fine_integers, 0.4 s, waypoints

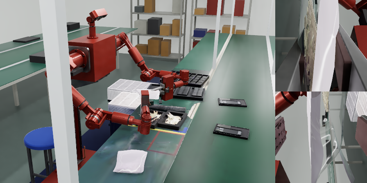R 322 14 150, -37 93 0, -1 -1 -100, 58. L 345 128 150, -51 -86 0, 0 0 100, 14. Camera 896 -1679 841, -32 88 -34, 94 34 0
32240,1415,15004,-15554,-2919,3043,5838,34521,12776,15028,15308,-4193,-4216,1353

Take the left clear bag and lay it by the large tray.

32239,1416,14995,-15499,-2959,2999,7206,34521,12776,15029,15291,-4204,-4207,0
